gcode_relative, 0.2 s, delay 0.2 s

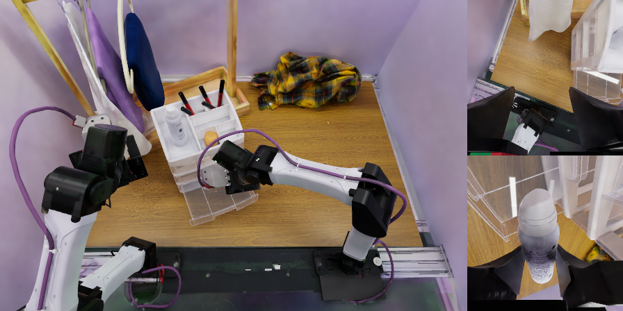R 242 -3 126, 36 20 -91, 91 16 39, 43. L 168 319 309, 65 26 -71, 37 -93 -1, 84. Camera -160 45 958, 50 -1 -87, -1 -100 0

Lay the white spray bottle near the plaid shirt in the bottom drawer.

T1 G91 G1 X-2.5 Y14.3 Z-6.0 A-1.8 B1.0 C1.8 S28.4
T2 G91 G1 X0.0 Y0.0 Z0.0 A0.0 B0.0 C0.0 S85.5
